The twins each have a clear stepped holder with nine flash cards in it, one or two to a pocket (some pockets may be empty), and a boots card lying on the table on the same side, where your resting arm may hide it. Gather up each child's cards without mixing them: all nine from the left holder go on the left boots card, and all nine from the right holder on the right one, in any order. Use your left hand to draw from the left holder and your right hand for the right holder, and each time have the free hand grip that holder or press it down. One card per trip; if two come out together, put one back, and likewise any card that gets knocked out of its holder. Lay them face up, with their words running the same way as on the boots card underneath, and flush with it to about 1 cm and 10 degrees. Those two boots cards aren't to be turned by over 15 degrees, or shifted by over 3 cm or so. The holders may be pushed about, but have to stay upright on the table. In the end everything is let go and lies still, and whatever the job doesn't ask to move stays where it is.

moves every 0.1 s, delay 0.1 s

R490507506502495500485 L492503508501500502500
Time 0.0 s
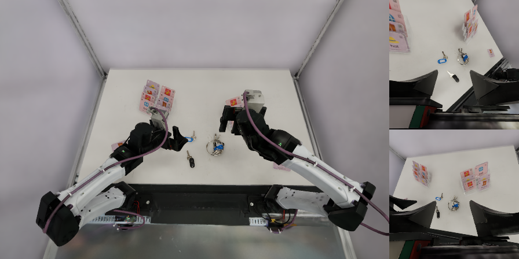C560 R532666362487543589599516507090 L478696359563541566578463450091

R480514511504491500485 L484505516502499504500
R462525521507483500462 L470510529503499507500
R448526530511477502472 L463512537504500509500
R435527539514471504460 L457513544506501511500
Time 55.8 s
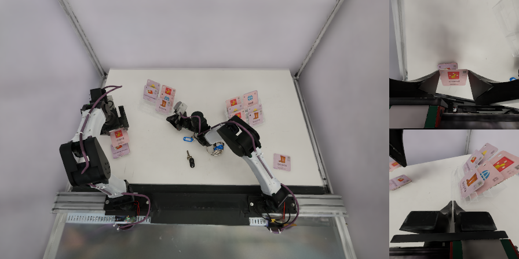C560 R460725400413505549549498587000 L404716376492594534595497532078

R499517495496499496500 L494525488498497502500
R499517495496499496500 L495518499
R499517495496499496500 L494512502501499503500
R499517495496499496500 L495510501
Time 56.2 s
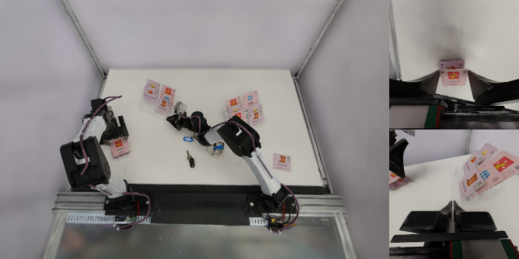C560 R460725400413505549549498587000 L402727368490595528593498537078

R499517495496499496500 L495507499
R499517495496499496500 L496506497
R499517495496499496500 L497504496
R499517495496499496500 L497504495497499501500
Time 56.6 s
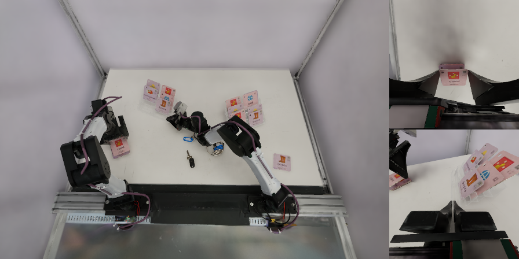C560 R460725400413505549549498587000 L401728370489595531593499537078

R499517495496499496500 L497504494497499501500
R499517495496499496500 L498504493497499501500
R499517495496499496500 L498504494497499500500
R499517495496499496500 L498502495
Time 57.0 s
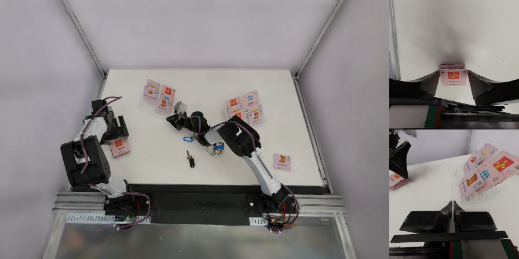C560 R460725400413505549549498587000 L401728369489595530593499537078

R499517495496499496500 L499501496
R499517495496499496500 L499500497
R499517495496499496500 L500499497
R499517495496499496500 L500499498
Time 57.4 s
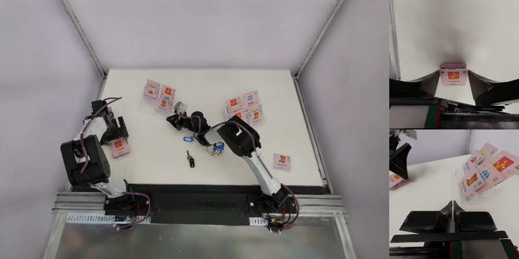C560 R460725400413505549549498587000 L400729369488595529593500538078

R499517495496499496500
R499517495496499496500
R499517495496499496500
R499517495496499496500 L500498502
